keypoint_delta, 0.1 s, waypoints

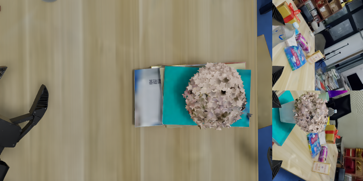R 276 797 -88, -60 30 74, 77 -1 63, 94. L -228 798 14, 45 9 89, 76 47 -44, 80. Camera 1016, -1 100 -2, 100 1 0

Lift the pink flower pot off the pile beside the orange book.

R475525475493509475478510491 L512524486500504492537491488
